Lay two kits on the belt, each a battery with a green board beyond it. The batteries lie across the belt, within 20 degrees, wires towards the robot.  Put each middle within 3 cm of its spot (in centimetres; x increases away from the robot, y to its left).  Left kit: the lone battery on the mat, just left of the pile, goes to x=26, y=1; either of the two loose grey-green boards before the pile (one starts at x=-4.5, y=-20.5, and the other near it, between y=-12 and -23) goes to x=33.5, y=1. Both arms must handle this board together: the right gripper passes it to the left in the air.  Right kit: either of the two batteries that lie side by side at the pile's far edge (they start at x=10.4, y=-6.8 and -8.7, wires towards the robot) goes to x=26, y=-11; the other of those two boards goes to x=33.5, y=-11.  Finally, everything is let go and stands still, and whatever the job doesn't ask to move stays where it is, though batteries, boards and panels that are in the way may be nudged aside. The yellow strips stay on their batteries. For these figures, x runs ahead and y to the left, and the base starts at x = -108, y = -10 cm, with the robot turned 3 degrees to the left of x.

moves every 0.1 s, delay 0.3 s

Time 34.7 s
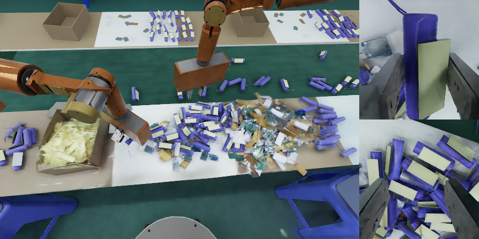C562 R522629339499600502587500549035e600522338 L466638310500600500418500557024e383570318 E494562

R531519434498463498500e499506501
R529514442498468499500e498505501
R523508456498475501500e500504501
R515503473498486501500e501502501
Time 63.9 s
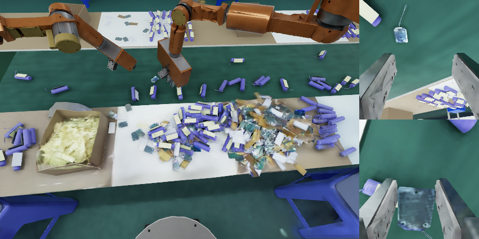C562 R498643377490599507452489587024e579549337 L458624381529588538422499563036e361554315 E494562

R507513518501506499500e491508496
R504508510501504500500e495505498
R501503503e499502500
hold
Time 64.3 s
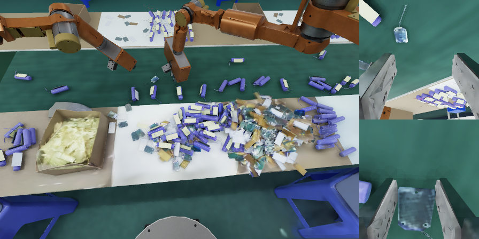C562 R501650388492599511464487592024e574554336 L458624381529588538422499563036e361554315 E494562

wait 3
R500503500
R500506500
R500506499
R500506499
R500505500
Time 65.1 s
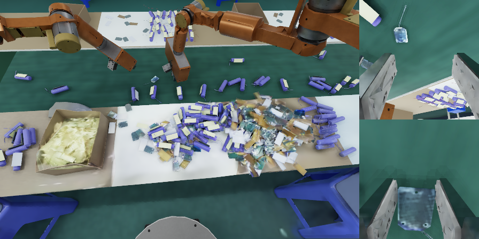C562 R502651389492599511466487593024e574555335 L458624381529588538422499563036e361554315 E494562

R500505500
R500504500
R500504500
R500504500
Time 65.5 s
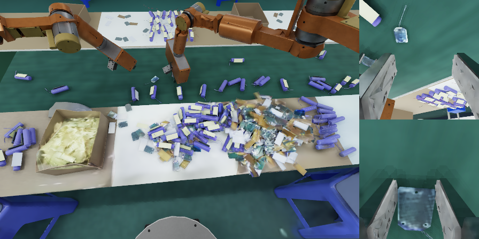C562 R501653389491599511466487593024e573556335 L458624381529588538422499563036e361554315 E494562

R500504499
R500503500
R500503500
R500503500
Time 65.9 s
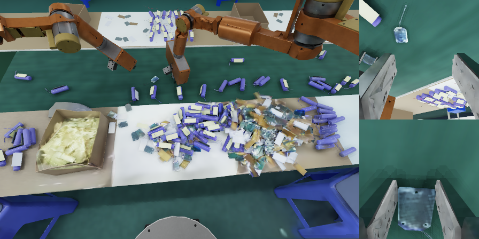C562 R501654389492599511466487593024e573557335 L458624381529588538422499563036e361554315 E494562

R500504500
R500504500
R500503499
R500503499
